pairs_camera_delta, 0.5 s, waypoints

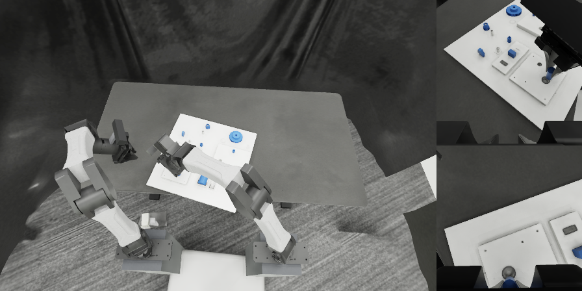R -168 106 982, -39 18 90, 60 -69 40, 13. L -335 38 954, 70 8 71, 37 81 -45, 26. Camera 961, 1 -49 -87

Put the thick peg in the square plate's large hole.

R: position x=-7 y=+1 z=+9 rotation rx=+0.2 ry=-0.1 rz=+0.2 grip=-13 | L: position x=+0 y=+0 z=+0 grip=-1
